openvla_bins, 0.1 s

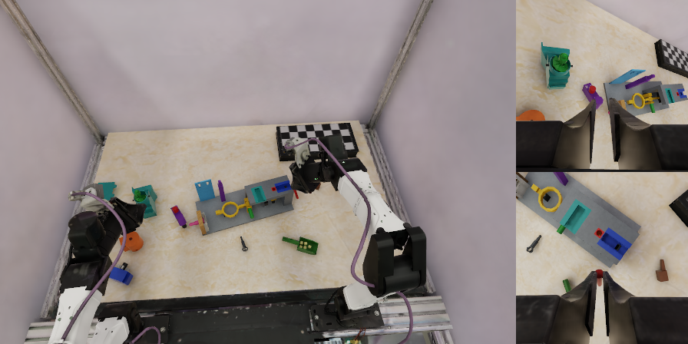R 115 38 943, -62 7 78, 59 -62 52, 11. L -341 101 851, 8 -60 80, 87 -34 -35, 20. Camera 983, 0 -56 -83

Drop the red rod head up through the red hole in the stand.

124 126 129 133 122 129 0 127 128 127 128 127 127 54
